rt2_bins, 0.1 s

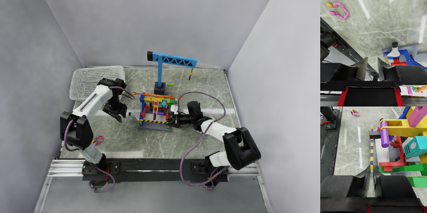R 237 -70 91, 11 91 -39, 99 -13 -1, 8. L 245 199 140, -10 10 -99, 88 -46 -14, 34. Camera -150 -2 952, 50 -2 -86, 0 -100 2

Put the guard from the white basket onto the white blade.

0 128 128 128 128 128 128 255 128 128 128 128 128 128 155
